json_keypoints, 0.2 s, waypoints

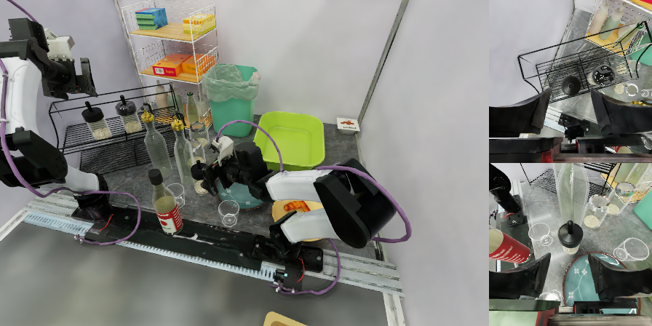R 158 -29 113, 34 89 -30, 93 -36 0, 83. L 214 408 324, 75 29 -60, 35 -94 0, 83. Camera -359 -259 682, 72 17 -68, 23 -97 0
{"right": {"points": [117.5, -136.1, 149.0, 110.2, -10.8, 112.7, 206.4, -47.4, 113.2]}, "left": {"points": [123.8, 373.7, 395.7, 232.1, 359.8, 324.1, 195.8, 456.2, 324.4]}}

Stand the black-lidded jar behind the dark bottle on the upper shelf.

{"right": {"points": [134.0, -101.1, 144.7, 131.0, 26.2, 115.1, 226.5, -13.4, 116.2]}, "left": {"points": [123.9, 373.8, 395.8, 232.2, 359.8, 324.1, 195.7, 456.3, 324.4]}}
